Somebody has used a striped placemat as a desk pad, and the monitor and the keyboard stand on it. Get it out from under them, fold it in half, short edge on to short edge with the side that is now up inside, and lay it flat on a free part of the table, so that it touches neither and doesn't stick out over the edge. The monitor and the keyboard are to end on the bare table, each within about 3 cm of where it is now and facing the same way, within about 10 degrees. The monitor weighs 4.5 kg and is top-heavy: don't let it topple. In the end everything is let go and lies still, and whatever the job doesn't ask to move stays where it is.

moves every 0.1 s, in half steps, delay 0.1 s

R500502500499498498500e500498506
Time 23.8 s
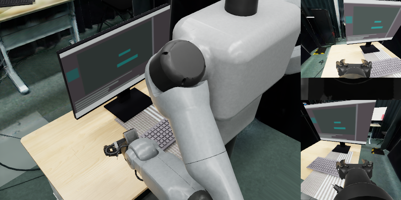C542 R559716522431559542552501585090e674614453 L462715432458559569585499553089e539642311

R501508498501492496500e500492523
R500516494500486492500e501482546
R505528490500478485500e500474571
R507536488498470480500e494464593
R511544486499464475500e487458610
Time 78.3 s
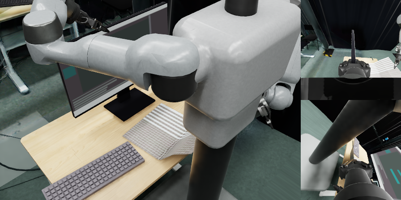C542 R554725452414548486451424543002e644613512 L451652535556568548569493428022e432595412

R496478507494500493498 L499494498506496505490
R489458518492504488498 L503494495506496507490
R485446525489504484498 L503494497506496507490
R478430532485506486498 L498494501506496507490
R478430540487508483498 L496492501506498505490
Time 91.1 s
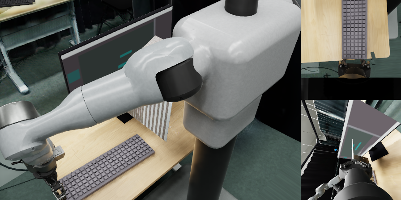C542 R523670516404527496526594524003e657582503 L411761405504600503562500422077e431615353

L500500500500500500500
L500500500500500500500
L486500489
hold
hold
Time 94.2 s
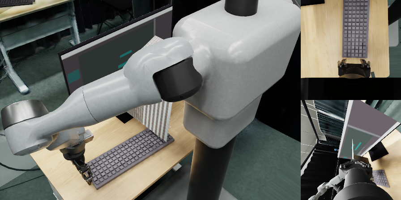C542 R523670516404527496526594524002e657582503 L430761421502600502563500422078e431620360

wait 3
L504500505501502498500
L509500508503502495500
L511500509501502498500
L511500509499502502500
L519500515
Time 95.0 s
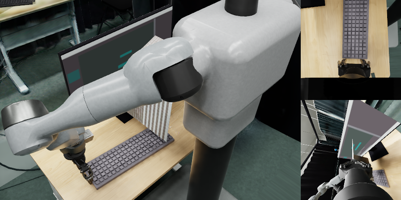C542 R523670516404527496526594524002e657582503 L431761422502600502562500422078e431620360

L528500523
L537498533502504499500
L545498541501506498500
L556496548503506495500
L565496556505508494500
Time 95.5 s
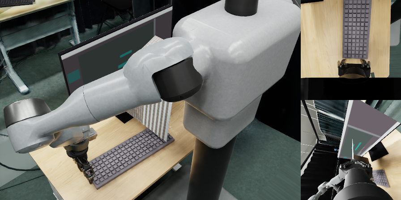C542 R523670516404527496526594524002e657582503 L430761422498600499563500423078e431621363

L500500500500500500500
L500500500
L488502487497496503500
L511500509
L503500503
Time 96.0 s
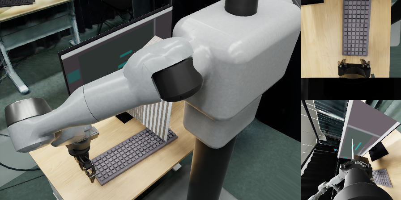C542 R523670516404527496526594524002e657582503 L432761424498600499563500422078e431622363

hold
hold
L502498501501502498500
L506498505503502495500
L508496506506504492500
L509496508509504489500
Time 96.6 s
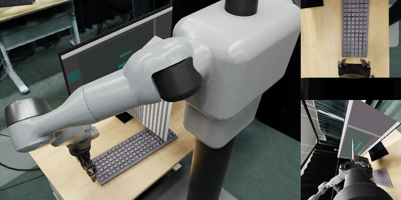C542 R523670516404527496526594524002e657582503 L434761426502600502561500421078e431622363

L507496508507504489500
L507498508506502492500
L511498509
L515498514
L525498522503502497500
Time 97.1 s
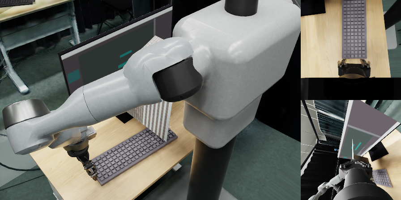C542 R523670516404527496526594524002e657582503 L435760426507600505561500420078e431621362

L533498528505502496500
L544498535505502494500
L555498544505504494500
L565496552507504494500
L559496543505504494500
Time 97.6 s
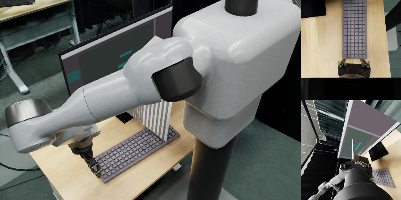C542 R523670516404527496526594524002e657582503 L442760432508599507560500420078e431623364

L548498534
L554498540
L567498549505504494500
L570496548505504494500
L553496537
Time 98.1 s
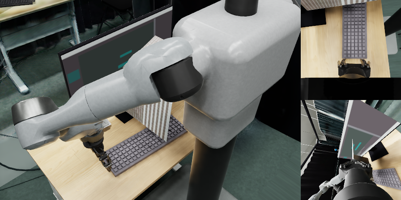C542 R523670516404527496526594524002e657582503 L450760438507600506561500421078e432626370

L557498537
L569496544505502494500
L571494544504500493500
L555496532503498495500
L557498531503498497500
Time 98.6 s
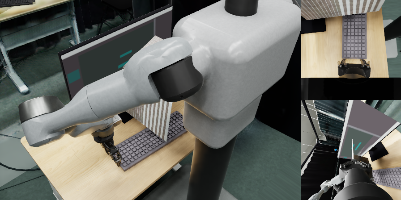C542 R523670516404527496526594524002e657582503 L460761445508599507563500422078e434630374

L562496532503498497500
L559496531503498495500
L547496524
L537496520
L535496521501498498500
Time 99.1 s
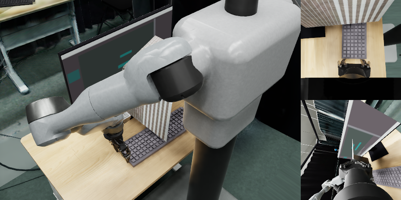C542 R523670516404527496526594524002e657582503 L466761448508599507565500424078e435633377

L540496524
L545496526505502494500
L533494519
L523496514e497494520
L528496517e493486533
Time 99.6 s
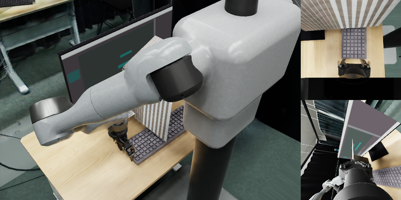C542 R523670516404527496526594524002e657582503 L470761450508599507566500425078e436634380

L533496519503502497500
L533496519
L530496518e498494521
L517496508e496490516
L514496506
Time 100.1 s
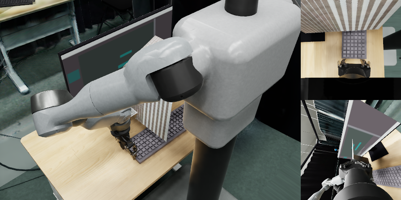C542 R523670516404527496526594524002e657582503 L473761452508599508566500425078e435632383

L514496506
L515496508
L515496508
L514496506
L514496506
L501488498
L490480486
L469472472
L451468462
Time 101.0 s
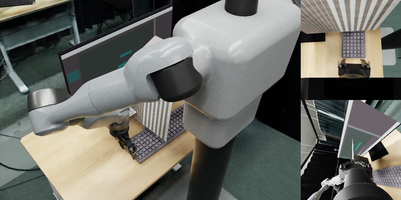C542 R523670516404527496526594524002e657583503 L471757449510599508565500424077e433628381

L457474469e480456475
R492502494 L459478468e482456476
R484502488 L451480462
R481500485 L448482459502498499500
R473498479 L449486463503498497505
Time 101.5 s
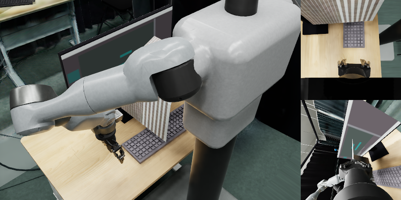C542 R521671514404527497526594524002e656584504 L459752440510599509566500425077e429619371

R465500475 L446490458501500498505
R459498468500500500498 L439494455502500499500
R473496479 L460496472
R470494476 L460496470
R462498476 L452494466501500498500
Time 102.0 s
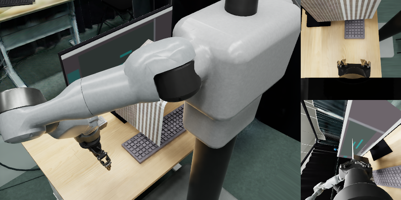C542 R513672509404529498527593524002e654588507 L447750431513599511566500424081e428612361

R452496464501498502498 L432494453501498498500
R468494476 L454498470
R469494474 L456496471502498499500
R463498473502500499498 L452494466
R453496462 L431494450502498499500
